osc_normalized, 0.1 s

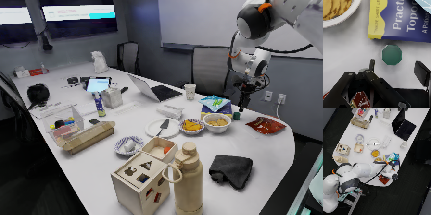R 505 -434 76, 21 14 -97, 57 -82 1, 66. Camera 30 534 592, 71 -56 -43, -65 -75 -9

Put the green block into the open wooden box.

[0.011, 0.007, -0.039, 0.000, 0.000, 0.000, -0.51]
